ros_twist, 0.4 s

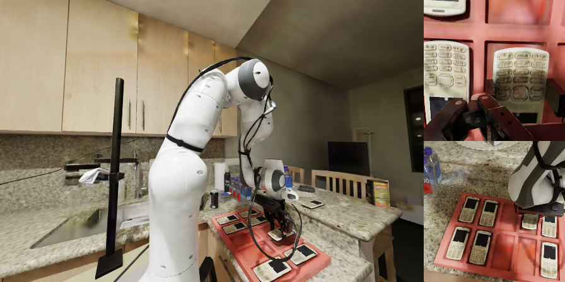R 486 -47 61, 2 -1 -100, 28 96 -1, 55. Camera -126 -287 467, 65 76 5, 76 -65 -1

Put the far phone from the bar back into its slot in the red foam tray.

twist: {linear: {x: 0.000, y: -0.001, z: -0.023}, angular: {x: 0.00, y: 0.00, z: 0.00}}
gripper: {position: 0.040}
